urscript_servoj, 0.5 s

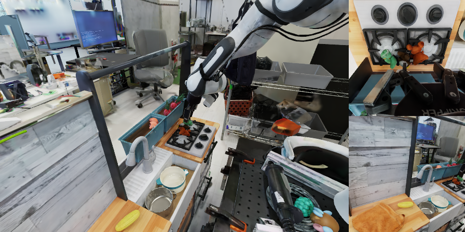R joints -36 54 9 -95 -2 159 -33, 633 -318 138, 21 1 -98, -5 100 0, 64. Camera 306 434 644, 41 -75 -52, -88 -48 0
servoj([-0.6370, 0.9430, 0.1611, -1.6518, -0.0320, 2.7768, -0.5796])
rq_move(74)

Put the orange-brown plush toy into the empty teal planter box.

servoj([-0.6147, 1.1211, 0.1331, -1.5448, -0.0259, 2.8619, -0.5148])
rq_move(73)
